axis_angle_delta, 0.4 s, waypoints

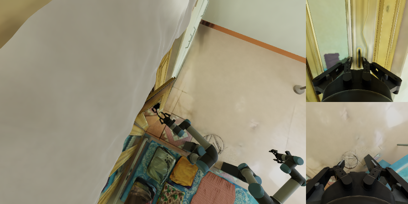R 334 -347 330, 4 0 -100, -66 -75 -2, 85. L 91 1007 599, 26 97 -1, 97 -26 0, 34. Camera -145 970 1927, 23 12 -97, 48 -88 0

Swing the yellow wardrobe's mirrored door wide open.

left position: -1.1 -1.2 0.1; rotation: 0.25 -0.02 -0.97 1.8; gripper: 3.4
